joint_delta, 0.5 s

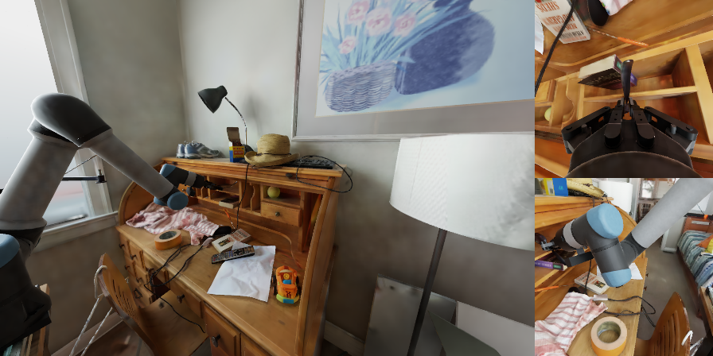R joints -191 -64 117 -206 -99 -173, 693 -39 262, 83 -32 -45, 38 92 4, 9. Camera 93 -732 509, 84 50 -21, 51 -86 0

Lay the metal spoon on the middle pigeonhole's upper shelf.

R505522465512495502491
